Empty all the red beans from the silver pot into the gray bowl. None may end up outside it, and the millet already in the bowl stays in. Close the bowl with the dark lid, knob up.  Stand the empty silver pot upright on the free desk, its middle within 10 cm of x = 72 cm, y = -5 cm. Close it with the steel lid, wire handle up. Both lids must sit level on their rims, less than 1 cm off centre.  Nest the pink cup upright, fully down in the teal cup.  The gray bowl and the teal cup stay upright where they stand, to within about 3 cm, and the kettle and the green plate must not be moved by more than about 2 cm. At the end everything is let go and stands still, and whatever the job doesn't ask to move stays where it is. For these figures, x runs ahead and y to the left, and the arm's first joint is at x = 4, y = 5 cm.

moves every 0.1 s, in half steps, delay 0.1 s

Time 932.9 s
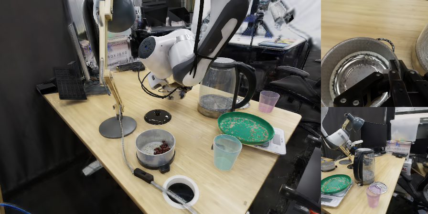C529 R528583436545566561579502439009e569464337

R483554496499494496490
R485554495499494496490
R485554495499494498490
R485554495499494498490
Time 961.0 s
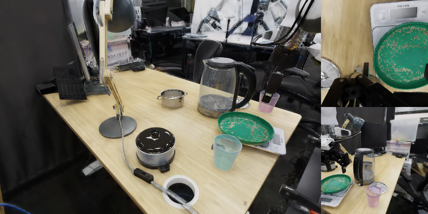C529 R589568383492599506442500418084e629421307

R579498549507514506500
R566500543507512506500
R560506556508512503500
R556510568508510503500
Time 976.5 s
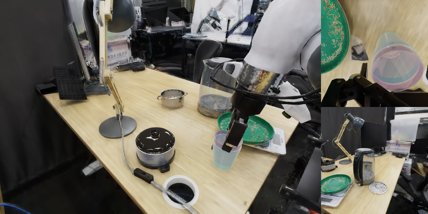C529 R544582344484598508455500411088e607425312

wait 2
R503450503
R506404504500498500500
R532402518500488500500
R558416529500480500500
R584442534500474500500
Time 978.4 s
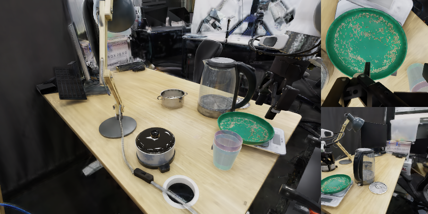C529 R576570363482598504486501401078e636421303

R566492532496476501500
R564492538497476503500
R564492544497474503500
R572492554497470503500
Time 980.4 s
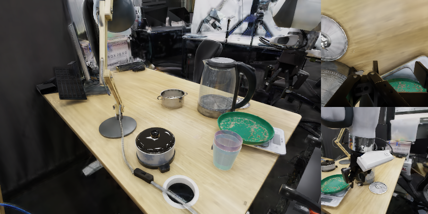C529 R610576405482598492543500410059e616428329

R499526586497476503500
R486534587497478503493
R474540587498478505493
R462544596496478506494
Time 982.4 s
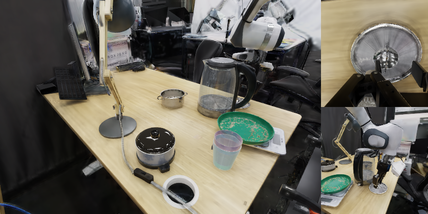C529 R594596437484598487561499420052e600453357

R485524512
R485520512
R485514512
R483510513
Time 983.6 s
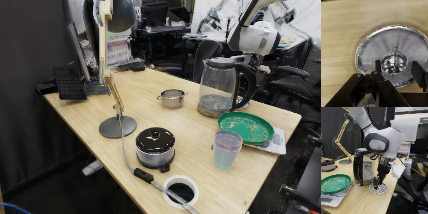C529 R592600438482598487560500420052e600456359

hold
hold
hold
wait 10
R501494497500500500484
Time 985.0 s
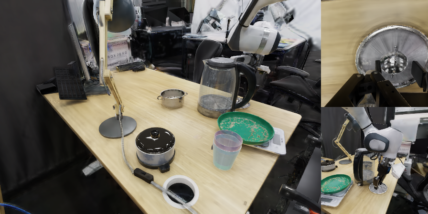C529 R592600438482598487560500420052e600456359

R501490497500500500484
R501490497500500500460
R501492497498500501460
R503494497498500501464
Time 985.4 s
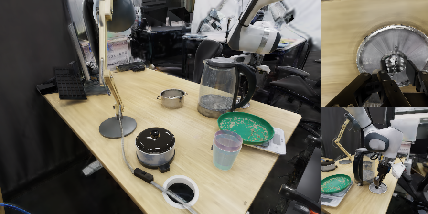C529 R592599439482598487560500420033e600456359

R502496495498500501469
R502496495498500501478
R500496496498500501487
R500496496
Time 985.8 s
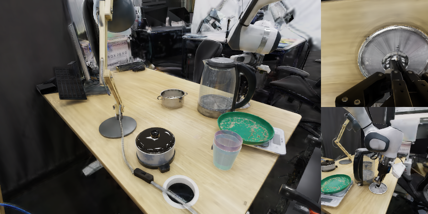C529 R592599439482598487560501420004e600456359

R500496494
R500496494
R500496496
R500496496
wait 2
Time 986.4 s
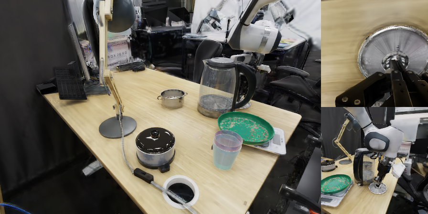C529 R592598438482597487560500420004e600455359

R514480508
R527458515499504498496
R531436531499518498496
R530420544499532498496
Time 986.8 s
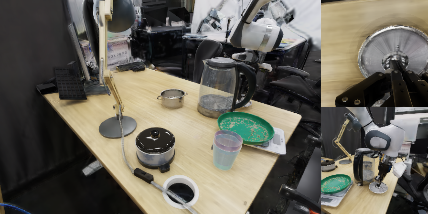C529 R594596439481597487559500419004e601454358

R514416553499546498496
R499422558499552496496
R479434564499554496496
R464444567499554496496e493502498
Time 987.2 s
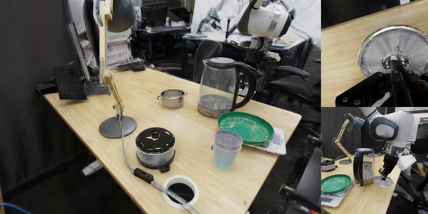C529 R597583446477597491541501409004e604450356

R448454571498554494496
R439460575498554494496
R450476560498540494496
R446480561498540494496
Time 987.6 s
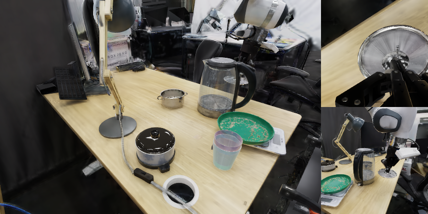C529 R591574455475597497516501401004e603449355

R443484565498544494496
R455494556500538494496
R442494556500540494496
R434492557500546494496
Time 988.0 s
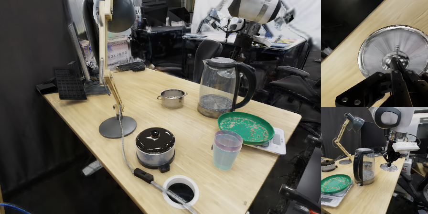C529 R584569461475597500497500400004e601450355

R420488559500552494496
R408486557500556496496
R401488549500556496496
R401490543502558495496
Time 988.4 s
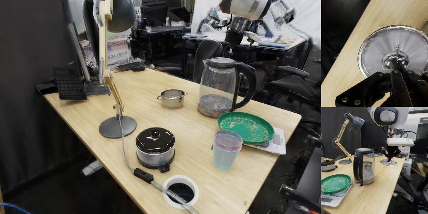C529 R574564466476597505473498404004e597452354

R400492536502558493496
R398494531503558492496
R423502529506542493496e458532497
R425506527506542493496e457532495
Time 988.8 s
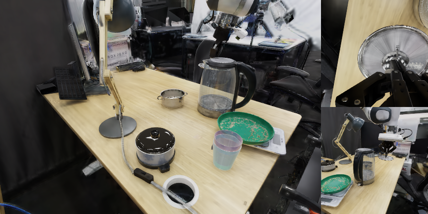C529 R560560467478597509449496414004e591453351

R423508523506546493496
R415508518505552492496
R402510512506554489496
R396514503506556489496
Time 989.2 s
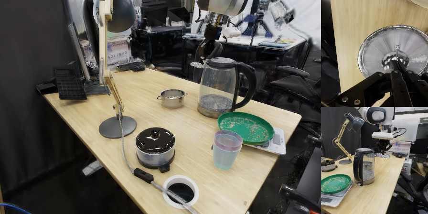C529 R549558466480597512431494428004e586455349

R395520500508556488496
R426520507509540490496
R429524506509540490496
R430526501509544490496
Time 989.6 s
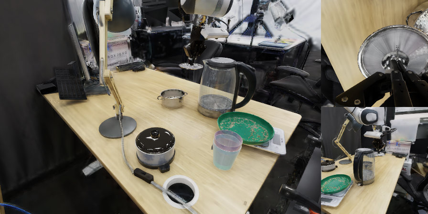C529 R535559463485598515415495447004e579458344

R442522505509536490496
R430528497509536490496
R423532489509540490496
R433530494507534491496
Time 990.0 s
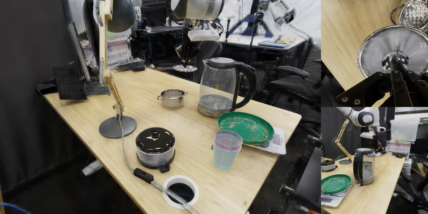C529 R527561460489598517407495464004e574461341

R430538484507534491496
R429546478507536491496
R434548474507536491496
R439550474507530491496
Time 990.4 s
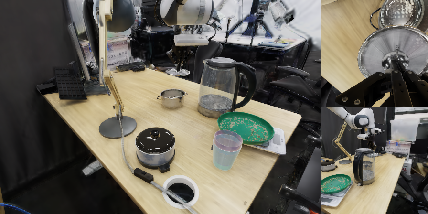C529 R518564455492598519402496482004e569465338

R448548477507524491496e468546484
R457542482507520491496
R464536490508516493496
R466530494507512495496
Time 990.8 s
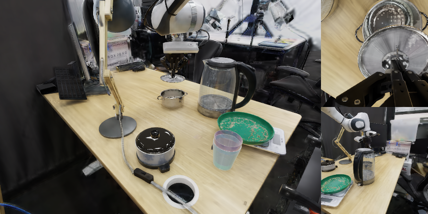C529 R513570449497598519400498494004e565469335

R469528497507510495496
R470526499507508495496
R469526497509508495496
R469526497509508495496
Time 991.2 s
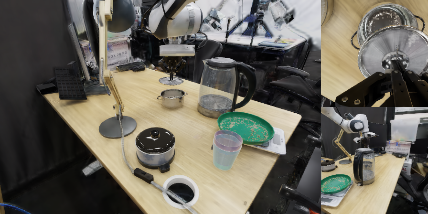C529 R511572448498598519400498500004e564470334

R468526495509506495496
R472522500509504495496
R476518505509502495496
R479516508509502495496
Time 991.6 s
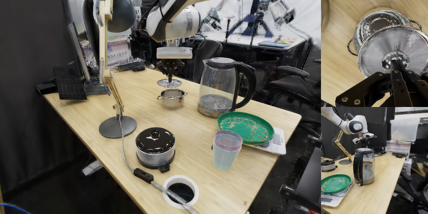C529 R509574446499598519400498503004e563471333

R480514510509502495496
R480512510509500495496
R480512510509500495496
R482512509507500495496
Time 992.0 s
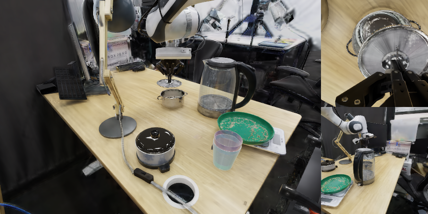C529 R509574446499598519400499503004e563472333

R488510509506500498496
R495506508
R500502506
R503496503
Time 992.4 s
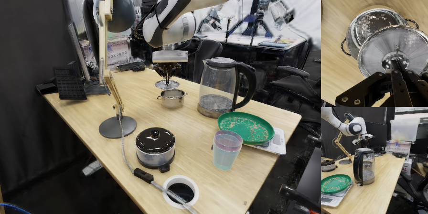C529 R507576447501598522400500503004e561475333

R502494499
R501496497
R500498496
R500498494
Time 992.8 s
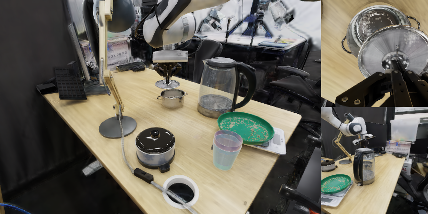C529 R507576447501597523400500503004e561475333

R500498494
R500498494
R500498494
R500498494
R500498494
R500498496
R502500495
R502502495
R502502495
R500502496
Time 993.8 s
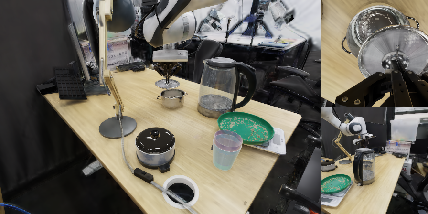C529 R507575447501597523400500503004e562475333

hold
hold
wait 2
R513510495
R522520490
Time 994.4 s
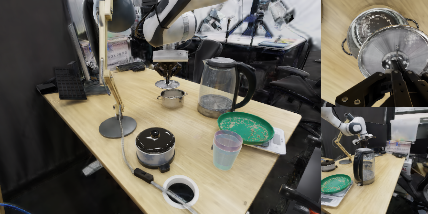C529 R507576446501598522400500504004e562474333

R527524485
R526522484
R520518484
R515512483
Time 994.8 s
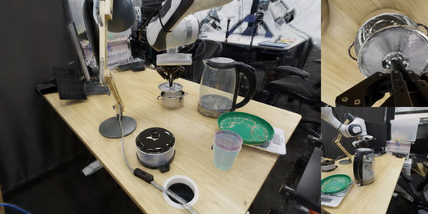C529 R511579445501598521400501503004e562473332

R508506488
R503506492
R499510496
R498514501
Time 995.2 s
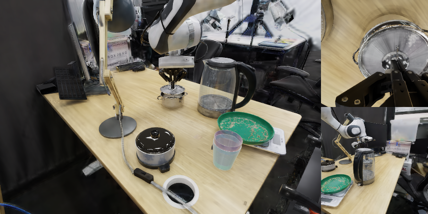C529 R513581443502598521400501503004e562472331

R498514501
R498512505
R498508507
R497504508
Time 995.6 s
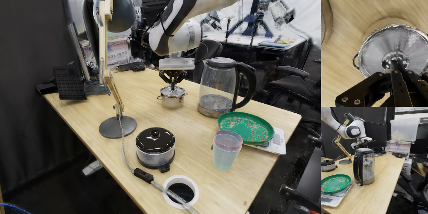C529 R513583442501598521400501503004e562473331

R497502510
R497502510
R497502510
R499504509
R500504506
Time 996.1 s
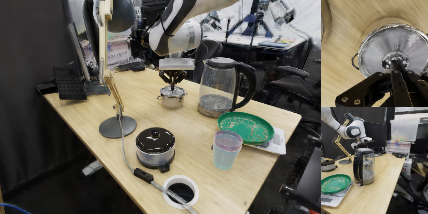C529 R512583442500598521400500503004e562473331

R500504506
R500504506
R500502504
R500500504
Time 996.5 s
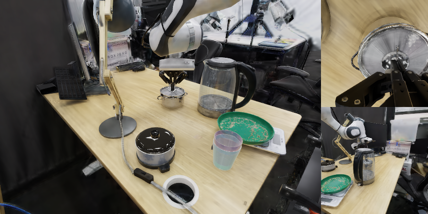C529 R512583443500598521400499503004e561473331

R500498504
R497498503
R496498501
hold
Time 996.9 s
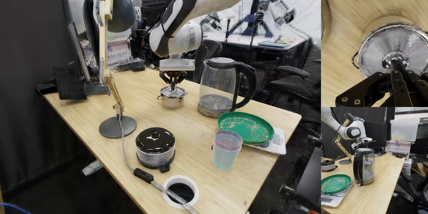C529 R513583443500598522400500503004e561473331

hold
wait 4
R502506499
R501512497
R501518497
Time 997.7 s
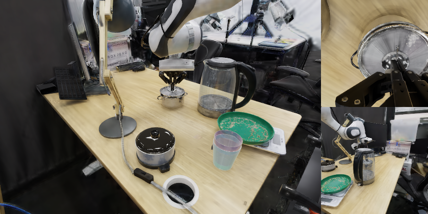C529 R512583443500597522400500503004e561474331

R501520497
R499516498
R497512499
R496506500
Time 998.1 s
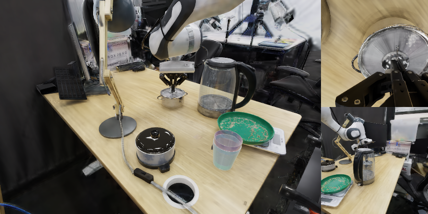C529 R513586443501598522400501503004e561475331

R496504500
R496504500
R497504499
R497504499
R497504499
R497504499
R498504501
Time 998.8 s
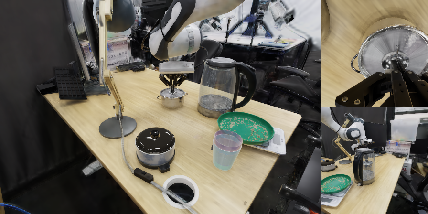C529 R513586443501597522400500503004e560475331

R500504500
R500504500
R500502500500500500518
R500500500500500500518
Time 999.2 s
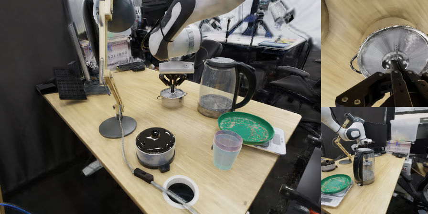C529 R513586443501597522400500503004e560475331

R500462500500500500523
R503422501499500498514
R503400501499500498520
R509390495499500496514
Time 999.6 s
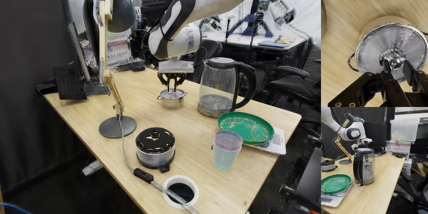C529 R511583444499597523400499503027e561474331

R512396487496500495528
R516408481495500493523
R520418479495502493529
R522424479497502493520
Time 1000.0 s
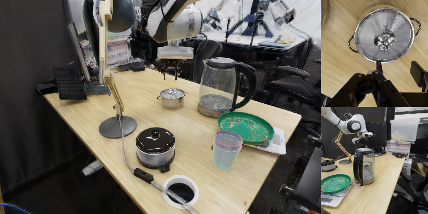C529 R510570446497597524400497502053e563468330

R524442478497502493512
R526460477496504491500
R525476475495504491500
R526484477495504491500
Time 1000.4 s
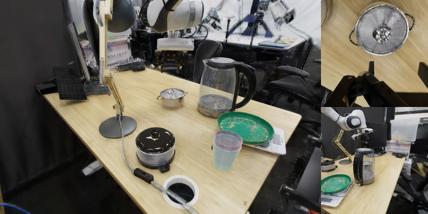C529 R509564446497597524400497501070e564465329

R526484479496504491500
R524484480497504493500
R519484482498504494500
R511486485
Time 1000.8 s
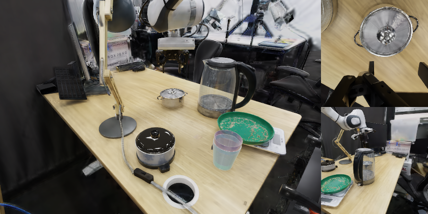C529 R511563444500597523400499502070e564465328

R507492491
R503496497
hold
R500502504
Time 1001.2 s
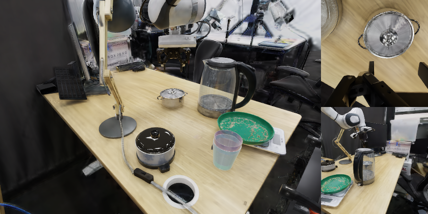C529 R513562442501597522400500504070e565463327

R498502505
R498502505
R498502505
R498502505
R498502505
R498502505
R498502505
R498502505
R498502505
R498502505
R498502505
R498502505
R497502503
R497502503
R497502503
R496502501
hold
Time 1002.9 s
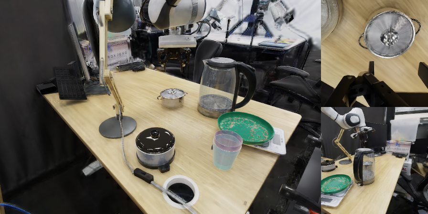C529 R513562443501597522400500504070e565463327

hold
hold
hold
hold
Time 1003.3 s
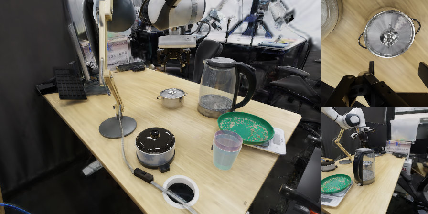C529 R513562443501597523400501503070e564463327

hold
hold
hold
hold
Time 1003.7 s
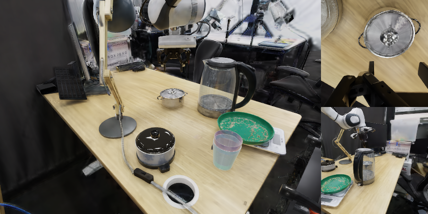C529 R513562443501597523400501503070e564463327

hold
hold
hold
hold
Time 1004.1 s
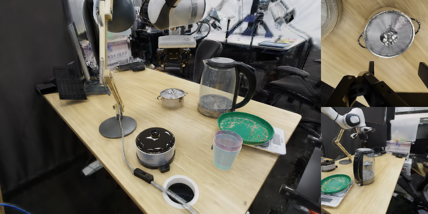C529 R513562443501597523400500503070e564463327

done
